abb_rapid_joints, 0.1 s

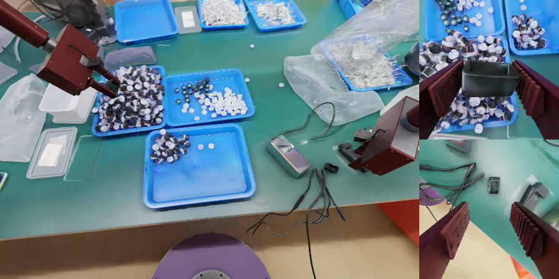R joints 45 36 -30 -112 102 77 -1, 408 -393 121, 0 2 -100, 80 -60 -1, 42. L joints -7 49 -25 -83 -102 85 46, 614 290 177, 3 -52 -85, -100 -3 -1, 46. Base. Head 0 60. Camera 185 0 610, 50 1 -87, 0 -100 -1
T_ROB_R: MoveAbsJ [44.5,35.5,-30.1,-112.4,102.5,76.9,-0.9], vmax, fine, tool0;
T_ROB_R: g_MoveTo 42.4;
T_ROB_L: MoveAbsJ [-6.7,49.3,-25.1,-83.5,-102.3,85.0,46.4], vmax, fine, tool0;
T_ROB_L: g_MoveTo 46.3;
Set_base [0.0,0.0,0.0];
Set_head [0.0,60.1];

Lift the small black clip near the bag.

T_ROB_R: MoveAbsJ [42.6,35.6,-32.1,-113.2,99.2,74.4,-0.5], vmax, fine, tool0;
T_ROB_R: g_MoveTo 43.1;
T_ROB_L: MoveAbsJ [-8.3,48.5,-24.3,-77.6,-102.3,88.7,52.3], vmax, fine, tool0;
T_ROB_L: g_MoveTo 28.3;
Set_base [0.0,0.0,-0.1];
